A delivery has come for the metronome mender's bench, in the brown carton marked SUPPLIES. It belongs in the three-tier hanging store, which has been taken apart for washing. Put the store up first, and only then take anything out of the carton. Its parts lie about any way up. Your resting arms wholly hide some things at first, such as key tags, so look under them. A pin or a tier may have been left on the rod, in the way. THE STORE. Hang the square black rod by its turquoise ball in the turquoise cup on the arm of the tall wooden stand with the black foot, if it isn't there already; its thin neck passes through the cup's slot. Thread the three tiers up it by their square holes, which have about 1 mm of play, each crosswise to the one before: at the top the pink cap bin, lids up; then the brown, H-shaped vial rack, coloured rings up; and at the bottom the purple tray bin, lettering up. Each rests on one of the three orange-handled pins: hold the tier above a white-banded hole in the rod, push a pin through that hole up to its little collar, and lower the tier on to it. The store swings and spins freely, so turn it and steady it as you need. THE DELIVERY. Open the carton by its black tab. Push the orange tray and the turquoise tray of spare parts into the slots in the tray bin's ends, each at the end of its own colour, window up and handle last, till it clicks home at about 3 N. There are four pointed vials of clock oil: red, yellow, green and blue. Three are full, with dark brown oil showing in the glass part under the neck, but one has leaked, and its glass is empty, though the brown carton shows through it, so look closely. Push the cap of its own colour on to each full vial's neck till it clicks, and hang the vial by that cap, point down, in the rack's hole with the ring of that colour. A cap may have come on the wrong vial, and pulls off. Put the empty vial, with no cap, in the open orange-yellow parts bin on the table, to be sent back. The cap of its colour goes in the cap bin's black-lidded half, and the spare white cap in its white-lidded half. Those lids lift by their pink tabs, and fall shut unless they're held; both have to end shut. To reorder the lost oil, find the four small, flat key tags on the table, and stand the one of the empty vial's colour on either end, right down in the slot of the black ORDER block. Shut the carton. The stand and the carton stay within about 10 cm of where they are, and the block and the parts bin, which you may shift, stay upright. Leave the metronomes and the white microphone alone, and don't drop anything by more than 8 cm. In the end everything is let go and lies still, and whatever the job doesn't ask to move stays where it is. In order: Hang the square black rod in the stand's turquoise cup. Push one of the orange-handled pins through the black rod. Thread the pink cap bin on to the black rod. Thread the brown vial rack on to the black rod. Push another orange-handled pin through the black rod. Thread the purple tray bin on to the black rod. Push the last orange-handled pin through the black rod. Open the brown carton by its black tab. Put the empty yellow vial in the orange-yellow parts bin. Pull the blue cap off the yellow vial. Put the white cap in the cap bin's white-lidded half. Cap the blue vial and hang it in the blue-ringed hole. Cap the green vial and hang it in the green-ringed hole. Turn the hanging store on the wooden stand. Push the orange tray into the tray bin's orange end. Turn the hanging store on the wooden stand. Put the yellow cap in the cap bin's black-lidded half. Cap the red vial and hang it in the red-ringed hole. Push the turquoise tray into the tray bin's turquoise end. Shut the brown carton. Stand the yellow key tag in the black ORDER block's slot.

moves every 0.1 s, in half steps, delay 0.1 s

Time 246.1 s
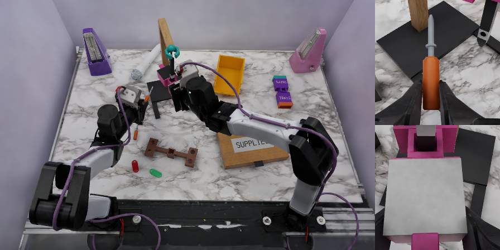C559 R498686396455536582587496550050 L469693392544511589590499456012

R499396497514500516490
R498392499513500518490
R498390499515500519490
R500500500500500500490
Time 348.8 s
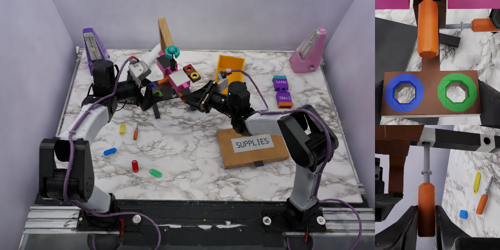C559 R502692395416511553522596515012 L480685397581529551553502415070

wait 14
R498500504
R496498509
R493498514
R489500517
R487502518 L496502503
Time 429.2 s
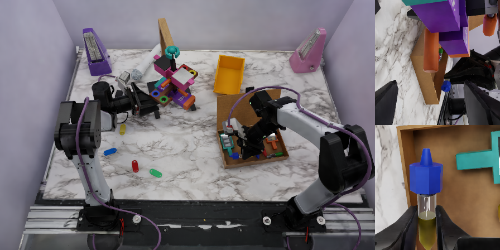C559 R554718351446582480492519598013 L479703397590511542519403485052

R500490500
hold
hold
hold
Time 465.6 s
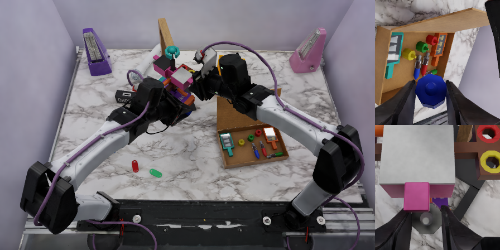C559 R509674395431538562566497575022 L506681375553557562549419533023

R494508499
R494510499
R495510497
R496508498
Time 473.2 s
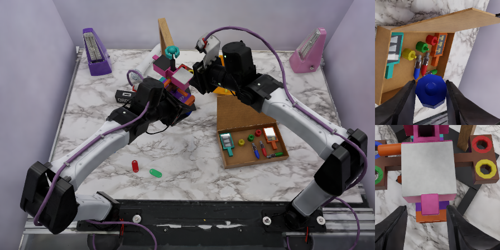C559 R510663392432540561566499575031 L506681375553557562549419533023

R553536475493510496507
R561548477489516495500
R570564477483520489500
R559566480482520491500
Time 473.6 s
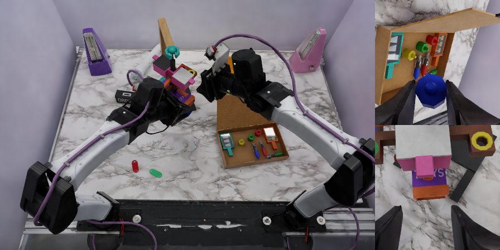C559 R517666388434542562568499573038 L506681375553557562549419533023

R563572480479522489500
R568578476477524488500
R579586472474528485500
R563570476479524488500
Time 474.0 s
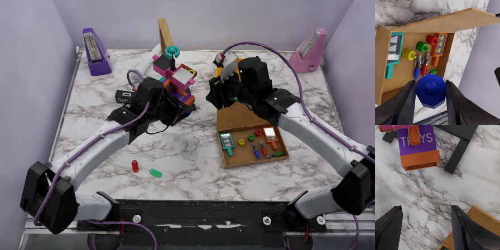C559 R526673384441549563574502568038 L506681375553557562549419533023

R564570474478524487500
R568574471478524487500
R580586466474528485500
R587592460472530484500
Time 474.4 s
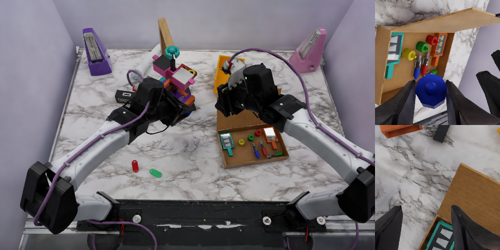C559 R534679380449557564579503561038 L506681375553557562549419533023

R583590459472530484500
R582590456472530484500
R582590456470530483500
R584592452470532483500
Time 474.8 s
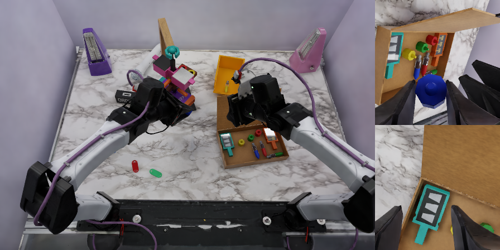C559 R544688375459566563586504551038 L506681375553557562549419533023

R584590452470532483500
R584592448471532481500
R581588449471530481500
R578582452473528482500
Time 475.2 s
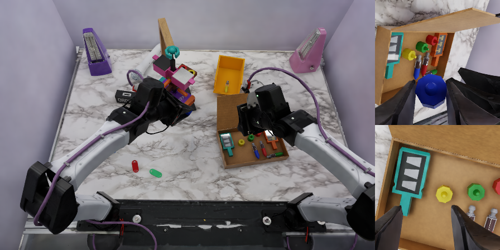C559 R555697369471575559592504540038 L506681375553557562549419533023

R565570459477524484500
R556566463480522486500
R548560466482518487500
R543558468484518488500
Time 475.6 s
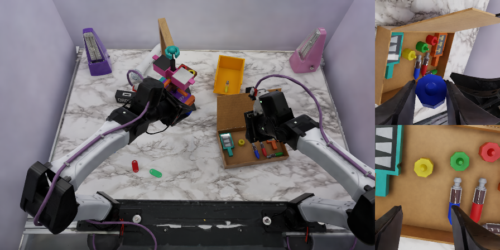C559 R562704365479581555595503531038 L506681375553557562549419533023

R541552471486516488500
R536548473487514489500
R535544475487514489500
R534544477487512489500
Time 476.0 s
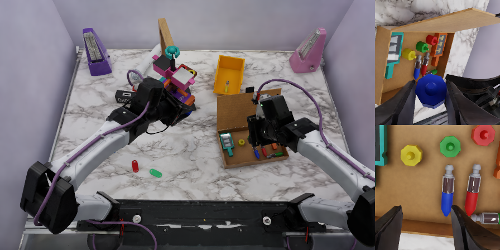C559 R565707363483583553596502527038 L506681375553557562549419533023

R534542477487512489500
R534544477487512489500
R529542477487512489500
R524536478489510490500
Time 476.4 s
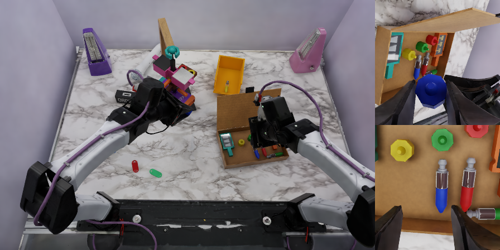C559 R567709362486584552597501525038 L506681375553557562549419533023

R523534480491508491500
R521532481491508491500
R521532481490508493500
R521530481490508493500
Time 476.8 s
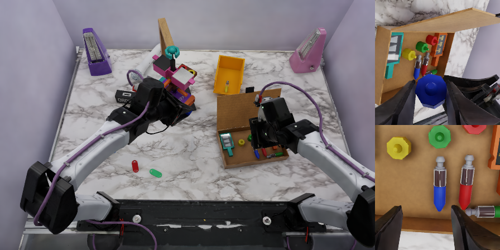C559 R568710361487585551597501524038 L506681375553557562549419533023

R517526484492506494500
R512518490494504495500
R506510496
R503504499
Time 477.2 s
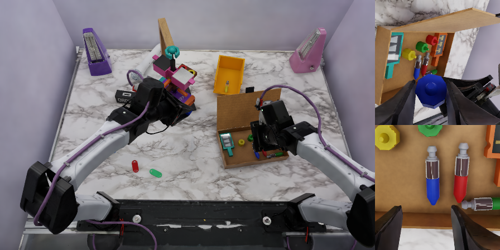C559 R570713359490587549598499521038 L506681375553557562549419533023

R501504498
R501504498
hold
hold
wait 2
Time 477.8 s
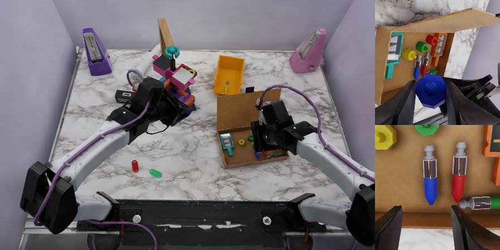C559 R570713359491587548598499520038 L506681375553557562549419533023

hold
hold
R498524508504496500490
R498544513506494501490
R496544516508494502493
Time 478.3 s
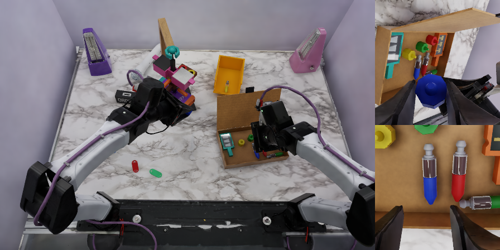C559 R571715358492588547598498520033 L506681375553557562549419533023

R491536522512494504500
R485522530515492505500
R485522530517492506500
R487516527513494506500
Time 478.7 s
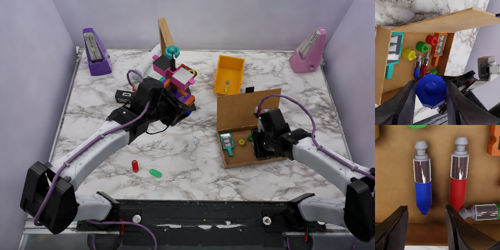C559 R572724357493588546598497521029 L506681375553557562549419533023

R486510524513496506500
R487504522513496506500
R487506518511496505500
R488508514509498504500
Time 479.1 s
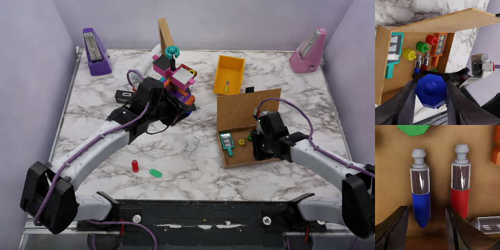C559 R572727358492588548598497521029 L506681375553557562549419533023

R488508514507498504500
R490510515507500504500
R491508513507500504500
R493508510505500503500
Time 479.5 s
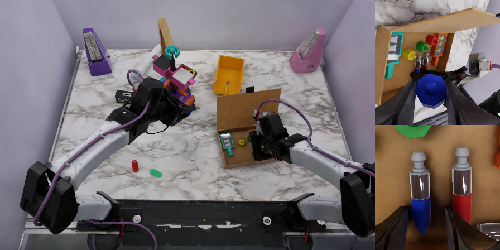C559 R572728359492587549598498521029 L506681375553557562549419533023

R493508505
R494508504
R496508503
R496508503
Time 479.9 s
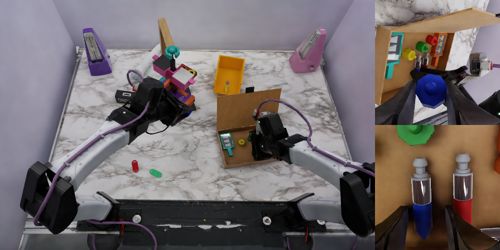C559 R571728360491586550598498521029 L506681375553557562549419533023

R497508501
R499508497
R500508496
R501508494
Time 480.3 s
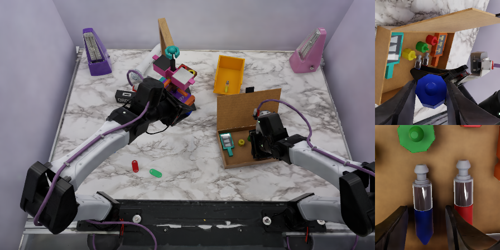C559 R571728361491585552598498520029 L506681375553557562549419533023

R502508492
R502508492
R502504492
R502500492
R502500492
R502500492
R502502492
R502500492
R502500492
R502500492
R502500492
R502500492
R502500492496498500477
R502500492496498500477
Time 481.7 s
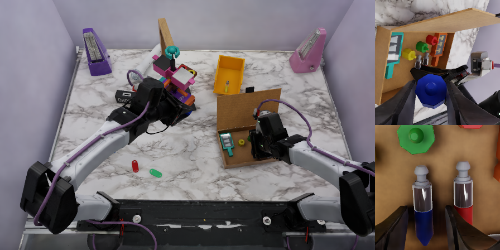C559 R571728361491585552598498520025 L506681375553557562549419533023

R500500491496498500485
R499498488496498500494
R501498489496498500494
R501498489496498500494
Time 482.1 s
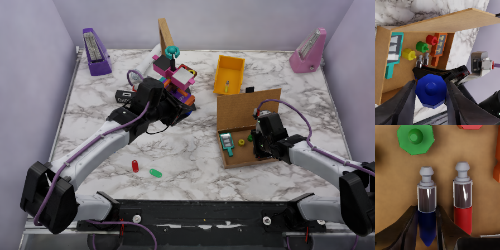C559 R571728361491585552598498520013 L506681375553557562549419533023

R501498489
R499498488
R499498488
R501498489
R501498489
R501498489
R500498491
R500498496
hold
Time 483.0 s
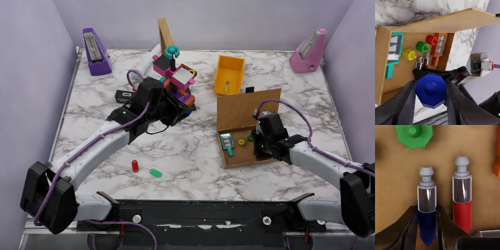C559 R571728360491585551598498520013 L506681375553557562549419533023

hold
hold
R497474501
R497450501
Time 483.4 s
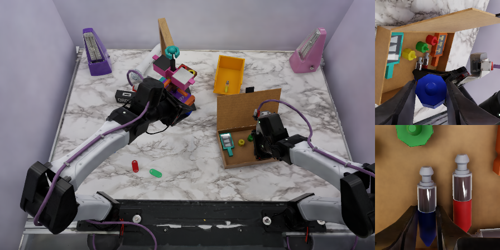C559 R571728360491586551598498520013 L506681375553557562549419533023

R497430505
R496412518510500503490
R495430520512500504490
R494454521512502504490
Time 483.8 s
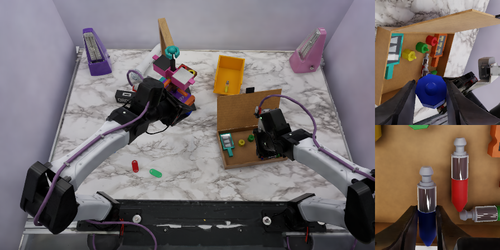C559 R572721357492588546598498521013 L506681375553557562549419533023

R494474521510502503490
R493478528512502504490
R489474535515502505490
R487474540517502506490
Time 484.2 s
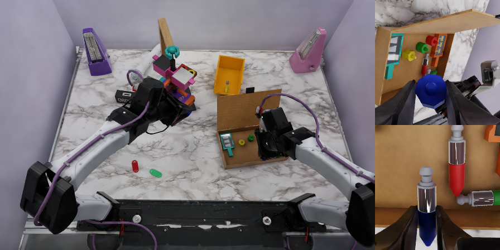C559 R573720355493590544598498521013 L506681375553557562549419533023

R488474538518500504490
R490480533515500505490
R492488525512500504490
R496492518510502503490
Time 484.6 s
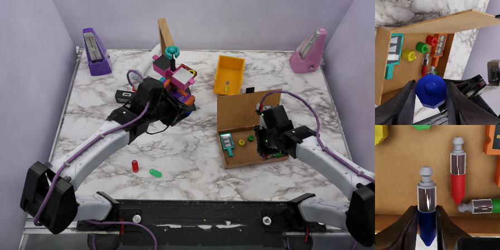C559 R571718358491588547598499521013 L506681375553557562549419533023

R496494512506500501490
R499498506
hold
hold
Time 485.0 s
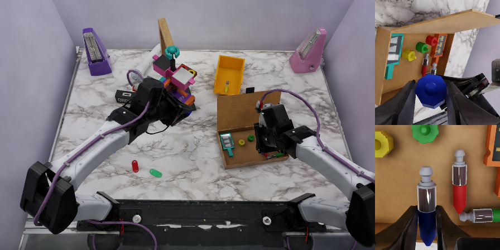C559 R570717360490586550598499521013 L506681375553557562549419533023

R505502498
R505502498
R504502497
R502502496
R502502496
R502502496
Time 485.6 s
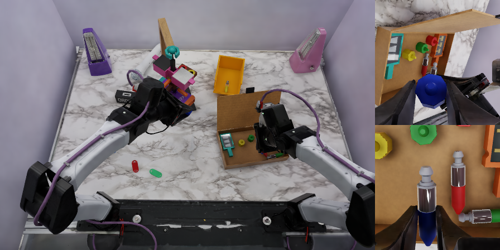C559 R571717360490586551598499521013 L506681375553557562549419533023

R502502496
hold
R502502496
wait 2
R475484492493494510490 L492498489498508495490
R450466488488486519490 L486494479496516489490
R437458487486484524490 L482492473496520487490
R416444485483478534490 L481472466499528479490
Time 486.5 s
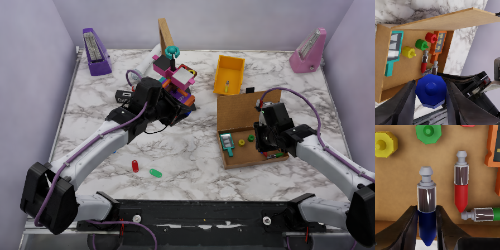C559 R569714361487585550597501523013 L505681375556557560547418534023

R406446473474474539490 L485450459502536474490
R398440467471472541490 L486430457506542470490
R393434467470470543490 L487420454509546469490
R397434464470470543490 L491426451508546470490
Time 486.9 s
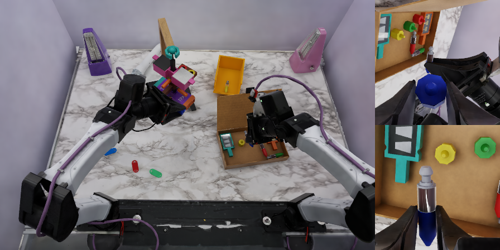C559 R557703361468584544593518533013 L500676373568550554540413530023

R403438465471472541490 L493428452506546470490
R421454465472476533490 L497438456506540474490
R423452466474476534490 L502450461507532481490
R420448467474474534490 L505462467508524488490
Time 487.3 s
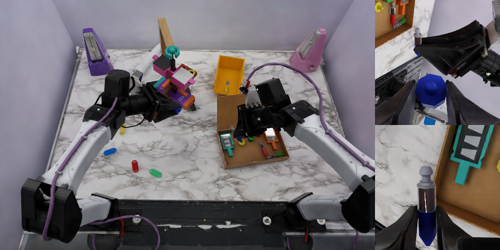C559 R545693360450580534584535541013 L498669369580540544533409524023

R427452471475476532490 L505468476508516493490
R423446471477476533490 L502472483507512495490
R421444470474474534490 L500474487506510496490
R427448471476476530490 L499474488508508497490
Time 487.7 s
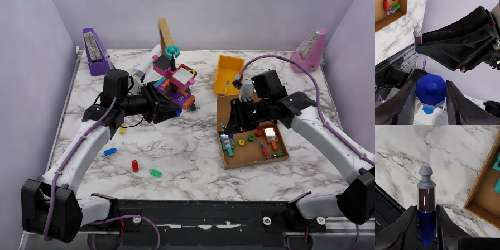C559 R536686359437574524575548546013 L498668367584538539531408522023

R423442475479476534490 L501476489508508497490
R423440475480476535490 L500482491505506498490
R424440478482476536490 L500488491
R419432480481474538490 L498494495
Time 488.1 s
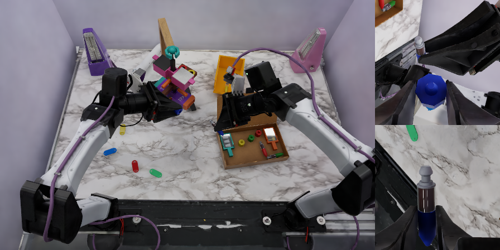C559 R527678358427567514564559549013 L499665366585536538531407518023

R420432480481472538490
R424434482482474536490
R444450483486478529490
R471468486490486520490
